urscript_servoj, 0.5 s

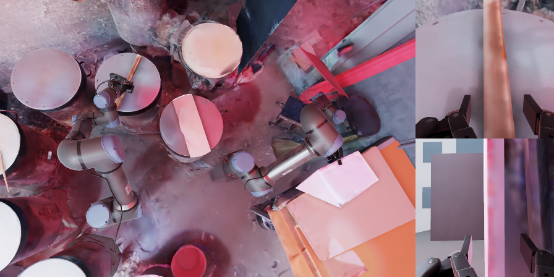R joints -164 -140 -81 -140 27 -90, -214 -971 840, -98 19 0, 0 0 -100, 55. L joints -97 -125 -107 2 68 24, 679 64 836, 53 -45 -72, -64 -77 0, 59. Camera -29 11 2313, 15 -19 -97, -35 -93 12
servoj([-2.8582, -2.4467, -1.4097, -2.4386, 0.4797, -1.5783]) # right
rq_move(94) # right
servoj([-1.6992, -2.1743, -1.8750, 0.0280, 1.1883, 0.4165]) # left
rq_move(84) # left

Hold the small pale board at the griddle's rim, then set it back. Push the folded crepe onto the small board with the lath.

rq_move(255) # right
servoj([-1.6975, -2.1761, -1.8751, 0.0349, 1.1804, 0.4130]) # left
rq_move(249) # left
